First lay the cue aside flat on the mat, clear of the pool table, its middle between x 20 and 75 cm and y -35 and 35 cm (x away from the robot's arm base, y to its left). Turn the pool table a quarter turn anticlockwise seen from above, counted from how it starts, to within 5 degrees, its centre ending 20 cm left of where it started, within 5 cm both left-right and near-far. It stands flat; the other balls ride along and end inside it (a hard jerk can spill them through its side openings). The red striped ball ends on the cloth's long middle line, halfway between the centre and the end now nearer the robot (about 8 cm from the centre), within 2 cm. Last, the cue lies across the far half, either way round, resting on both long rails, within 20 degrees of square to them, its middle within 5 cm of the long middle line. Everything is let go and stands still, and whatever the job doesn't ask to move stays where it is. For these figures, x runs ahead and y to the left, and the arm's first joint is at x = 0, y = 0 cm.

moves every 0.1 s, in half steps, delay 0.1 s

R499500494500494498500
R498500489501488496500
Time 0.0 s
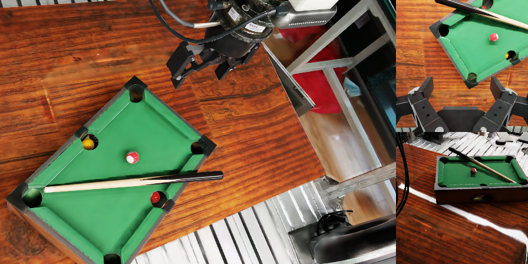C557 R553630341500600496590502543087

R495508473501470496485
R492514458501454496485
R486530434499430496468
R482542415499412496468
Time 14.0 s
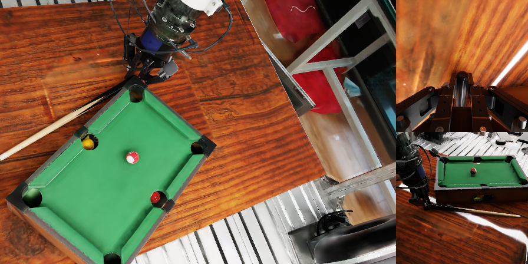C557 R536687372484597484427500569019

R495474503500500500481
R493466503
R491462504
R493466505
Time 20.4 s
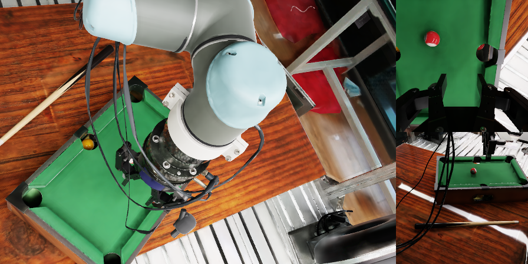C557 R539663296498600498417500556051

R524504395
R517504434
R511502461
R506502481
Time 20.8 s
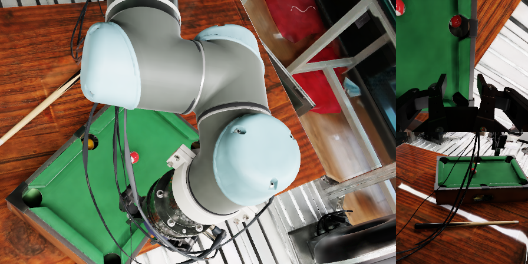C557 R542664282500600500417500556051

R504500491
R503500496
hold
hold
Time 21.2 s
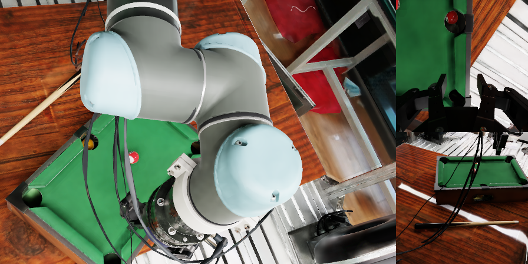C557 R543664280500600501417500556051

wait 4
R500506500
R500512500
R500526498
R500542498
R500548500
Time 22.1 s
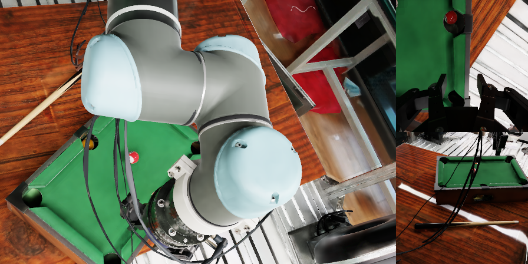C557 R543665280500600501417500556051

R500554500
R500544500
R500534500
R500522500
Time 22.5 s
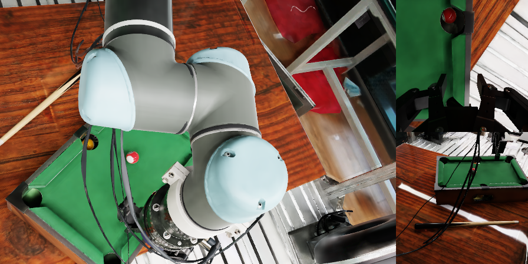C557 R543671280500600500417500556051

R500512500
R500508500
R500504500
hold
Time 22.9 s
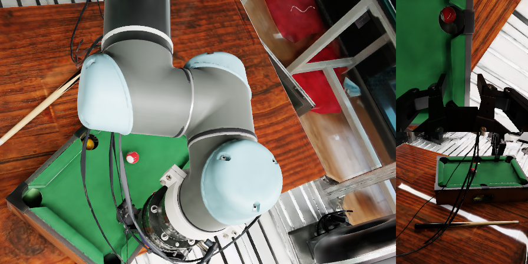C557 R543673280500600501417500556051

hold
hold
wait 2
R500500500500502500460
R500500500500502500460
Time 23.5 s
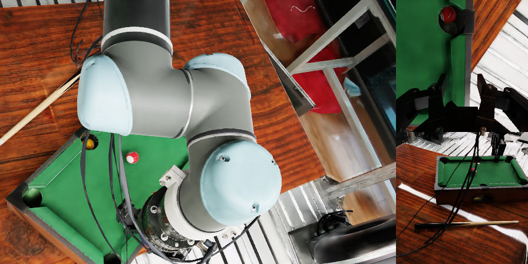C557 R543673280500600501417500556051

R500500500500502500460
hold
R504496503500498500460
R507494503500494500471
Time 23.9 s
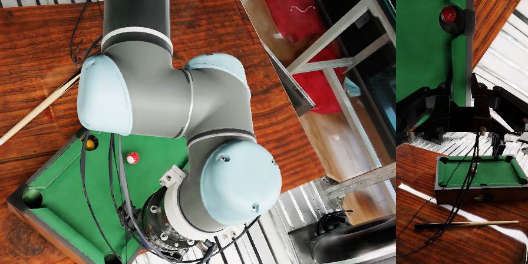C557 R543673280500600501418500557029

R520490510500488500471
R530484516500482500471
R546484525500474500490
R557484531500466500490
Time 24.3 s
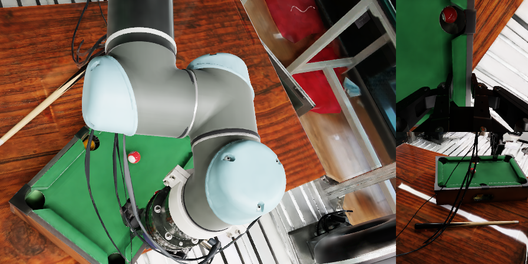C557 R545673281500600501415500553030

R572486540498458500490
R583488546498452500490
R593490555498446500490
R602490562498442500490
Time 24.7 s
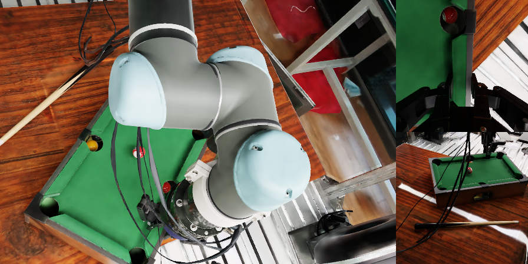C557 R553672285500600501408500539030

R610490572498436500490
R615490579498434500490
R620492588498430500490
R620492594498428500490
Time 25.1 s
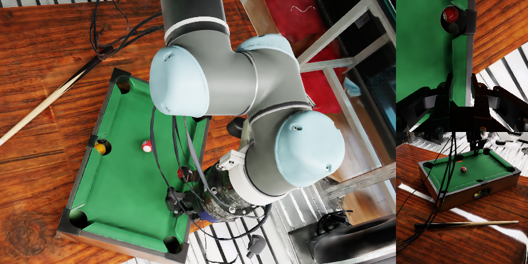C557 R566672294500600501401500514030

R619492600498424500490
R618492604498424500490
R614492607498422500490
R609492609498422500490
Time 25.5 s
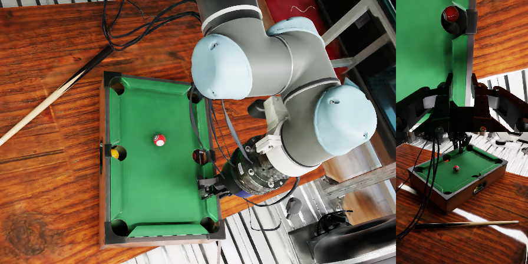C557 R581672306500600501401500484030

R599492609498424500490
R593492608498426500490
R584492602500428500490
R577492598500432500490
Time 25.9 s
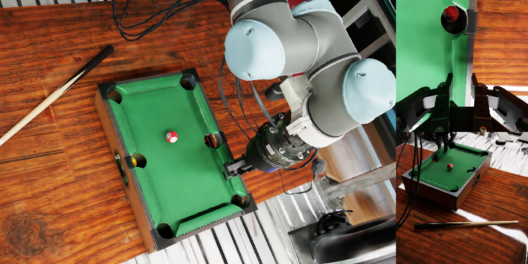C557 R593672319500600501411500454030

R568492590498436500490
R561492585498440500490
R551492575498446500490
R544492568498452500490
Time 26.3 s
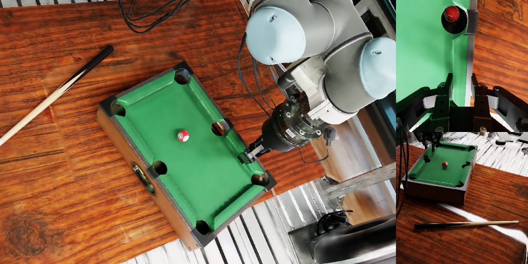C557 R602672330500600501427500432030

R536492556498460500490
R530492546498466500490
R522492535498474500490
R515492525498480500490
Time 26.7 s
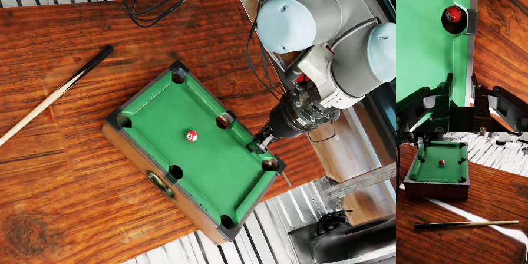C557 R607672338499600501440500420030

R510492514498486500490
R505492507498492500490
R504492503
R502492500
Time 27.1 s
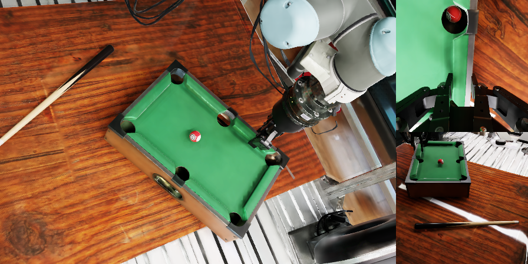C557 R608672340499600501446500416030

R502492500
R500492498
R500494498
hold
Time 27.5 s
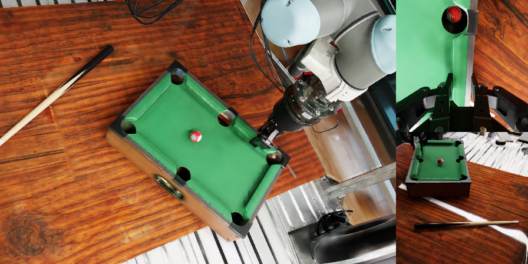C557 R608671341499600500446500416030

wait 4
R500506500
R500512500
R500512500502500500519
R500514502502500500519
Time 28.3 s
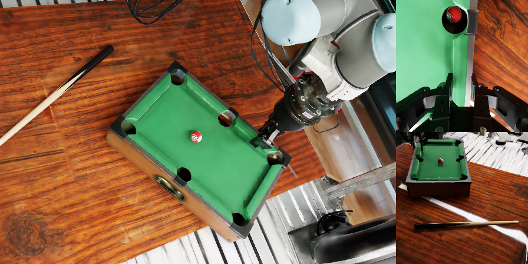C557 R608671340500600500446499416030

R500500502502500500519
R498488502502500500519
R486466499502500500517
R474446499
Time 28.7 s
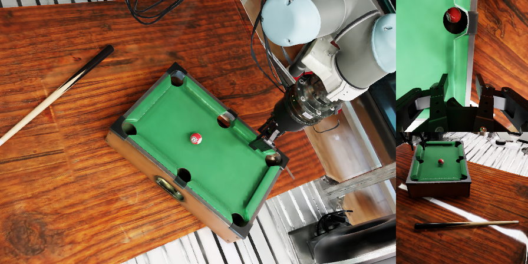C557 R608670340500600500446500416047

R440448493
R410456489
R367472483
R331488478
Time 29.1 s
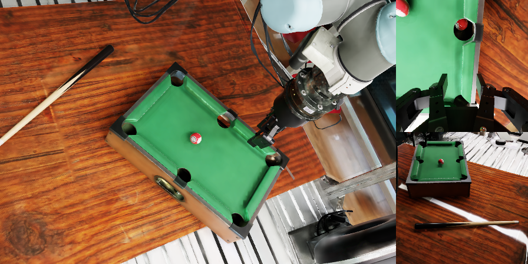C557 R602664339500600500446500416048

R323496478
R327500477
R361504483
R392504487
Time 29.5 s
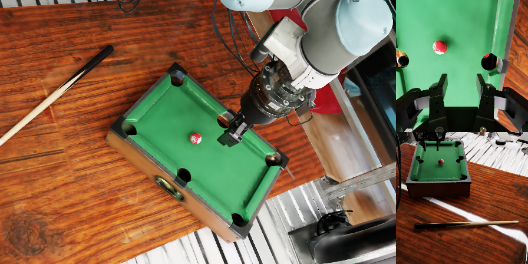C557 R582663336500600500446500416048

R430504493
R458504498
R478504500
R489504502
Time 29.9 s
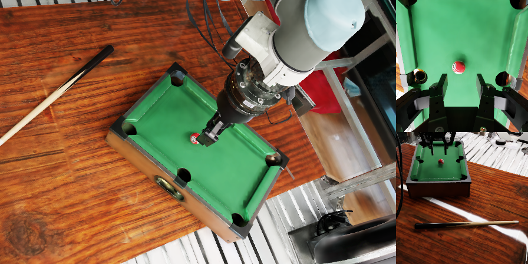C557 R572663334500600500446500416048

R495504503
R497504504
R498504502
hold
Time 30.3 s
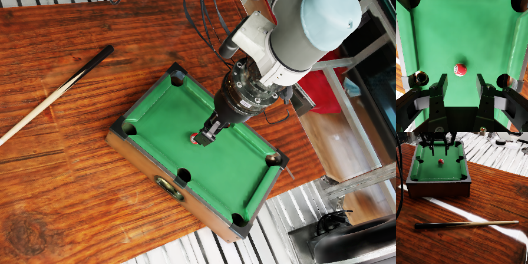C557 R571663334499600500446500416048

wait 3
R500506500
R498512498
R496528497
R496544497
R496552497
R498556498
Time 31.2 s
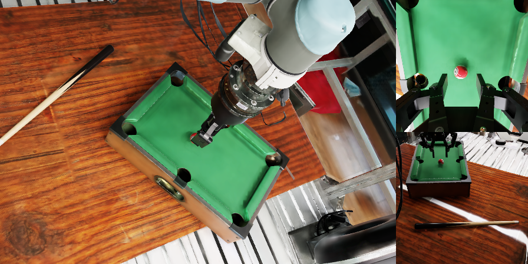C557 R571666334500600500446500416048

R498546498
R500536500
R500522500
R500514500
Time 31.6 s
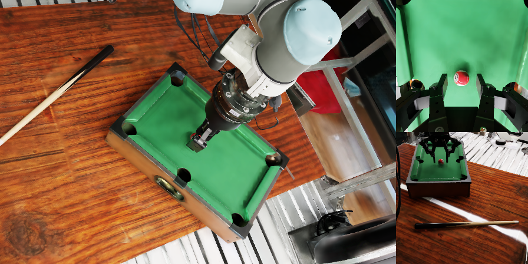C557 R571671334500600500446500416048

R500508500
R500506500
hold
hold
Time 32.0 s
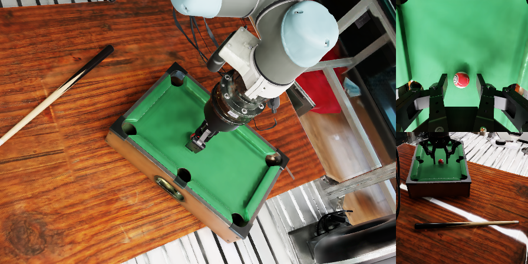C557 R571672334500600500446500416048

hold
hold
hold
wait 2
R500498500500500500460
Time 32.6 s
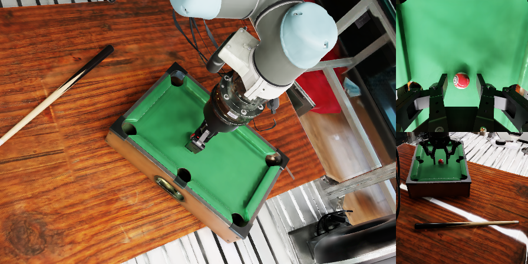C557 R571673334500600501446500416048

R500498500500500500460
R500498500500500500460
hold
R500494500500500500463
